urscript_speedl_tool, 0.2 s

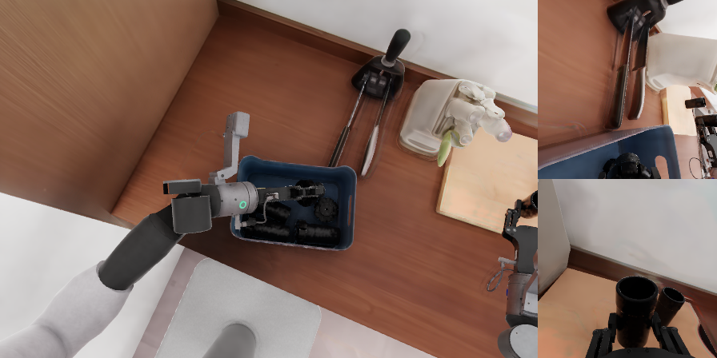R 523 671 117, 34 14 93, 91 -31 -28, 41. L 79 689 159, 81 56 20, 59 -79 -16, 55. Camera 770, 0 97 26, 100 0 0

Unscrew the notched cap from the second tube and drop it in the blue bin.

speedl(in_tool([-0.125, 0.148, 0.038, -0.39, -0.08, 0.79]), a=5) # right
rq_move(254) # right
speedl(in_tool([0.006, -0.065, 0.033, 0.42, -0.11, 0.27]), a=5) # left
rq_move(203) # left
